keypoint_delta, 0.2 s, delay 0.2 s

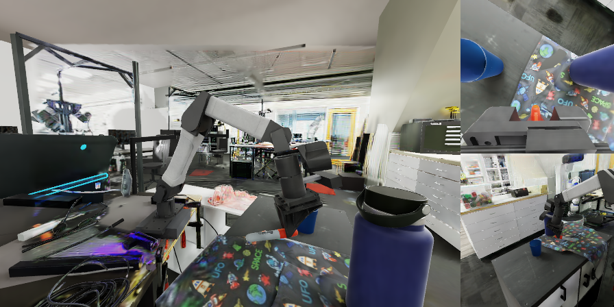R 151 244 388, 28 96 -2, 4 -3 -100, 18. Camera 319, 0 11 99, 100 -1 0

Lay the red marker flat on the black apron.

R486530491469506505473509515
